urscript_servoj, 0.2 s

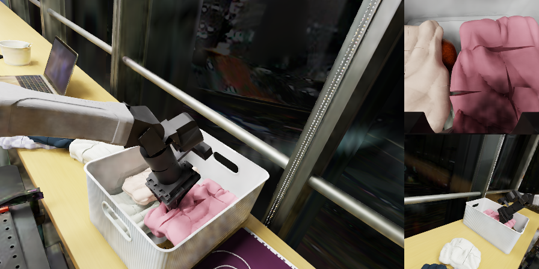R joints -5 152 139 -47 -5 -12, 590 -46 84, 51 5 -86, 14 -99 3, 36. Camera 310 -412 551, 59 64 -48, 79 -57 21
servoj([-0.0875, 2.6580, 2.4301, -0.8160, -0.0896, -0.2162])
rq_move(129)

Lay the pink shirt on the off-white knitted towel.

servoj([-0.0901, 2.5780, 2.4025, -0.8830, -0.0925, -0.2178])
rq_move(255)
